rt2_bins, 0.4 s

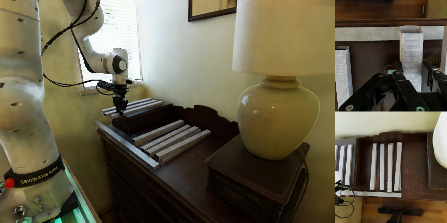R 405 271 129, -13 0 -99, 0 100 0, 32. Camera 5 -563 463, 64 69 -35, 73 -68 -1

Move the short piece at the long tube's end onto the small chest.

0 128 128 128 128 128 128 255
